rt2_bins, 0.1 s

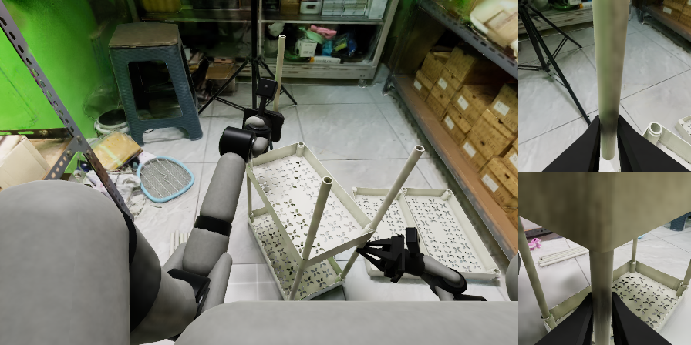R 381 -204 225, 36 93 -7, 93 -36 0, 14. L 665 18 425, 86 -39 -34, -41 -91 0, 14. Base. Camera 64 62 827, 70 -1 -72, 0 -100 1

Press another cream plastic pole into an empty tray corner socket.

0 128 128 128 128 128 128 255 127 125 128 128 128 127 255 128 128 128
